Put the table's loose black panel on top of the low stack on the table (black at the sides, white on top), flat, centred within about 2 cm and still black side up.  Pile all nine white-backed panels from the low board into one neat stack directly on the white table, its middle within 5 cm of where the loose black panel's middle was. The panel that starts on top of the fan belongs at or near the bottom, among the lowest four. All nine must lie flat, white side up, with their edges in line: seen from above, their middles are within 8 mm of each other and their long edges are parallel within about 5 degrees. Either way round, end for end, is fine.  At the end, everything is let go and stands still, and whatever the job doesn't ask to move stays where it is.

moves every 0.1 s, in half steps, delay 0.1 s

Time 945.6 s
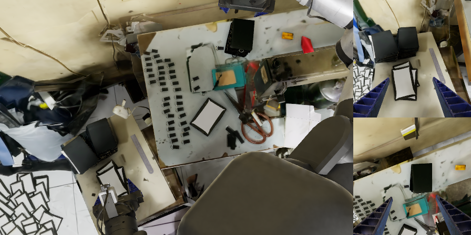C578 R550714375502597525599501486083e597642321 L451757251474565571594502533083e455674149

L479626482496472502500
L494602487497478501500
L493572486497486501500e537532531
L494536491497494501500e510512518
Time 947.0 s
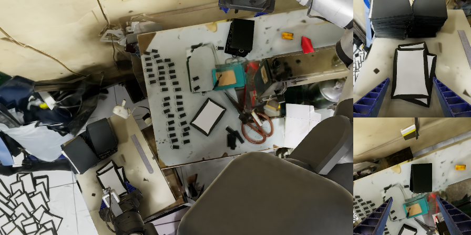C578 R550714375502597525599501486083e597642321 L446784248460566564587504550083e471688158

L498508503
L496504502
hold
hold
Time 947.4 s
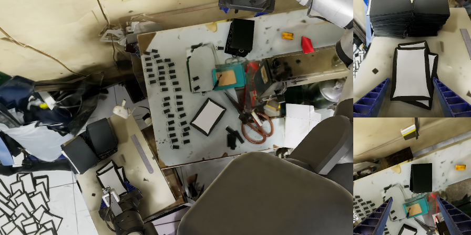C578 R550714375502597525599501486083e597642321 L446785248460566564587504550083e471689159

hold
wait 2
L500500500502500501478
L500500500502500501478
L504502498499500497488
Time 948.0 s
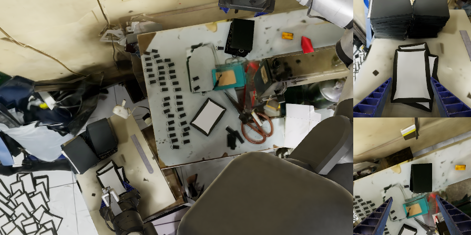C578 R550714375502597525599501486083e597642321 L445785249460565565587504550069e471689159

L502502497
L502502497
L502502497
L502494497
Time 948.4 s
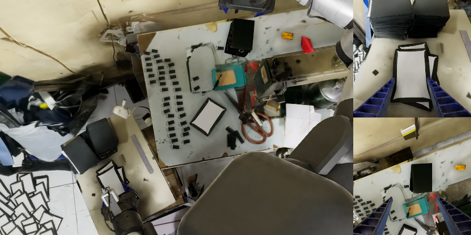C578 R550714375502597525599501486083e597642321 L446785249461565565587503550063e471689158

L501484498
L499466502
L498452506
L500466507
